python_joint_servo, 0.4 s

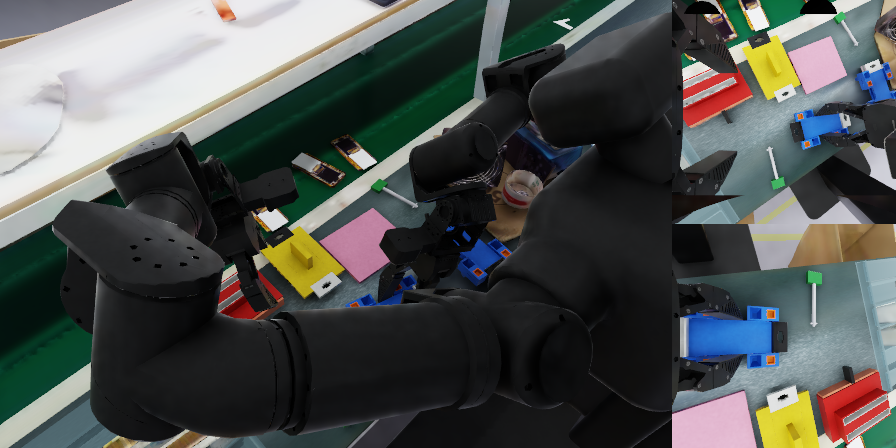R joints -63 -25 87 -123 -109 61 -52, 230 80 29, 10 37 -92, 96 -26 0, 54. L joints 36 123 23 -112 34 -1 -62, 365 250 148, -12 -23 -97, -87 50 -1, 108. Camera -56 497 862, 47 -44 -77, -69 -73 0
right.servo_j([-1.105, -0.441, 1.522, -2.148, -1.900, 1.063, -0.901])
right.gripper.move(0.054)
left.servo_j([0.634, 2.154, 0.402, -1.955, 0.586, -0.016, -1.080])
left.gripper.move(0.108)

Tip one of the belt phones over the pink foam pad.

right.servo_j([-1.120, -0.447, 1.515, -2.163, -1.937, 1.063, -0.923])
right.gripper.move(0.077)
